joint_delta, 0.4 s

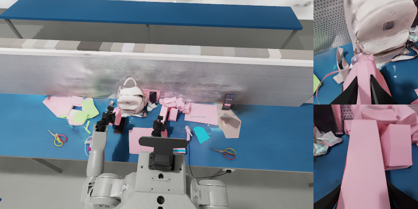R joints -4 0 33 89 -23 -22 -49, 614 -8 78, 86 -20 -46, -22 -98 2, 55. L joints -6 25 11 -107 5 40 26, 606 380 198, 84 -18 -51, -28 -95 -14, 18. Camera -94 18 1376, 56 1 -83, 4 -100 1

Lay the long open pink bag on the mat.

R504510487500528501521457 L490538542597517413537482
